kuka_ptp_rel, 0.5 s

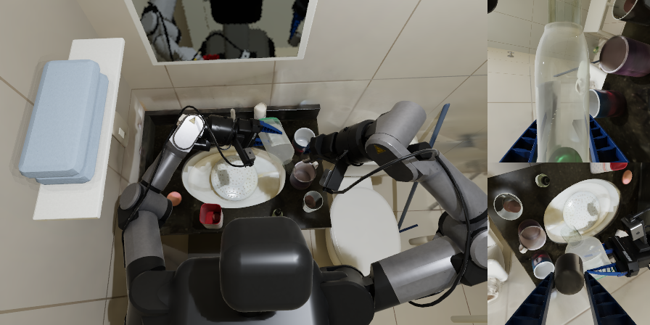R joints -114 -96 72 -109 56 -82 -27, 360 -194 342, 23 35 -91, 23 89 40, 38. L joints -68 30 -35 -64 -62 -63 54, 474 -108 223, -4 -95 -32, -23 32 -92, 46. Camera 40 -3 1106, 37 0 -93, -4 -100 -2

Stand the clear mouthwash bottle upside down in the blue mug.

R: PTP_REL {A1 -0.58, A2 9.56, A3 1.93, A4 0.63, A5 -1.70, A6 0.11, A7 11.91}
R: GRIP(0.0)
L: PTP_REL {A1 0.00, A2 0.45, A3 1.36, A4 -1.14, A5 -2.87, A6 1.15, A7 9.82}
L: GRIP(1.1)
